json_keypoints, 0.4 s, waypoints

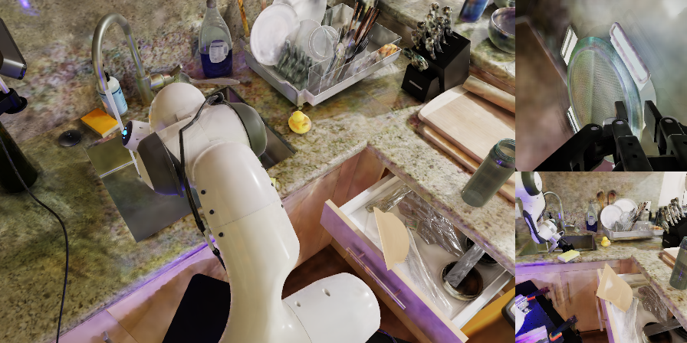R 552 376 51, 48 -52 -71, -18 73 -66, 23. Camera -158 12 1023, 58 19 -79, 31 -95 0
{"arm": {"points": [495.3, 438.3, 135.6, 556.2, 359.8, 64.9, 548.5, 391.7, 36.3]}}

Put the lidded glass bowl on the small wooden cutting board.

{"arm": {"points": [494.4, 436.8, 163.1, 551.7, 367.2, 83.2, 548.0, 382.3, 70.1]}}
